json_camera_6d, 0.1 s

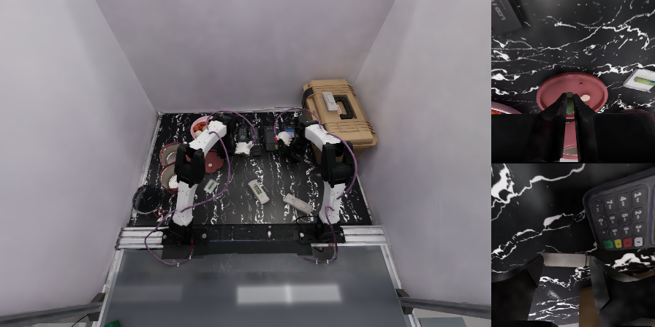R 271 -34 1083, -19 42 89, 39 -79 46, 61. L -112 -37 1043, 10 57 81, -20 81 -55, 9. Camera 952, 0 -50 -86
{"right": {"position": [0.271, -0.034, 1.083], "rotation": [-0.900, -0.436, 0.019, 0.395, -0.794, 0.462], "gripper": 0.061}, "left": {"position": [-0.112, -0.037, 1.043], "rotation": [0.975, 0.107, -0.192, -0.198, 0.812, -0.550], "gripper": 0.009}}

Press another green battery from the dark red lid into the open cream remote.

{"right": {"position": [0.271, -0.035, 1.083], "rotation": [-0.900, -0.435, 0.018, 0.393, -0.795, 0.461], "gripper": 0.056}, "left": {"position": [-0.078, -0.015, 1.002], "rotation": [0.929, 0.206, -0.306, -0.348, 0.767, -0.539], "gripper": 0.000}}
